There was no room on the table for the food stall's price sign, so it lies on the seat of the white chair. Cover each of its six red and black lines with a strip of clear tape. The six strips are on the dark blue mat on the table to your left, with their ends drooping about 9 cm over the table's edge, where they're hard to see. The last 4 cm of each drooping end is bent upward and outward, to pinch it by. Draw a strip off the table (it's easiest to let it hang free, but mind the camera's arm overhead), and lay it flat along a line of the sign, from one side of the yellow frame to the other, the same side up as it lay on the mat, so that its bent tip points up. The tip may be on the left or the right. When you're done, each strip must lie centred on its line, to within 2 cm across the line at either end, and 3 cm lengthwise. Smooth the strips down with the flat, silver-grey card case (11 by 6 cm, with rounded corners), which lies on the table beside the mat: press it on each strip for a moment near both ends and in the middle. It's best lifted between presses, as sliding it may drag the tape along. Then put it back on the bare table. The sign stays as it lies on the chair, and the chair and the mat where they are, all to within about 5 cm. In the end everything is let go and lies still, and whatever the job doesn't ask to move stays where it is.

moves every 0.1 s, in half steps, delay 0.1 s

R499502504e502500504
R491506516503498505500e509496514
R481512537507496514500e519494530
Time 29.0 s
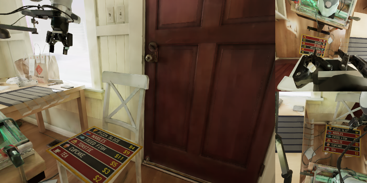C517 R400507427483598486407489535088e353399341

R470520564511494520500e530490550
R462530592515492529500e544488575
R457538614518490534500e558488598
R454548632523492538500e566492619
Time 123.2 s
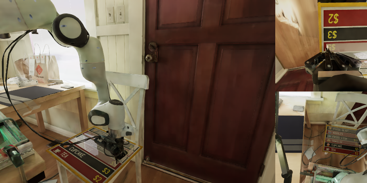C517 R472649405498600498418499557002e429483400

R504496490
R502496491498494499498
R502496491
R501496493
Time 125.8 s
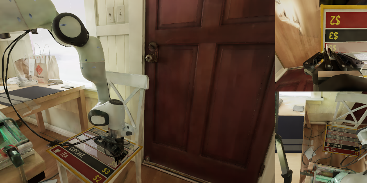C517 R472648404498600498416500555023e429480400

R493432508500500500517
R486408509500500500508
R477404514
R468408515
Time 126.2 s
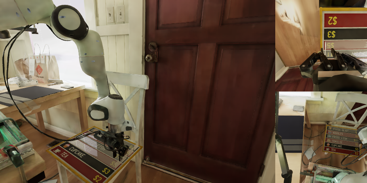C517 R472638406499600498417500555040e428473401

R472436508
R480462501
R490484494
R497496492
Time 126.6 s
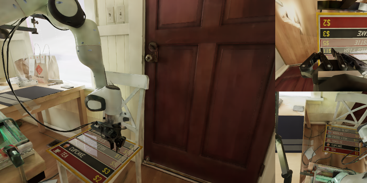C517 R468630408498600498416500555040e426464403

R504500493
R507500495
R507500498
R506500500
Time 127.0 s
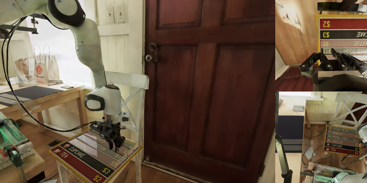C517 R468630406498600498416500555040e426464403

R504500501
R503500503
R503500503
R503502503
R503502503
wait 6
R486498509500500503500e493496508
R452486540502498510500e477480523
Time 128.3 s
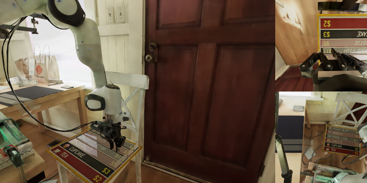C517 R469630407499600498416500555040e425463404

R398466584507496519500e452452543
R329438630512494532500e422420562
R260404660516490543500e391386570
R307412618511492533500e411400550
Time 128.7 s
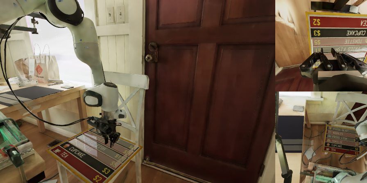C517 R451626423487599503416487553040e418458410

R273392612514490536500e395384539
R229374604519490545500e381374524
R285396567515492537500e411398508
R254378567516488540500e394388500
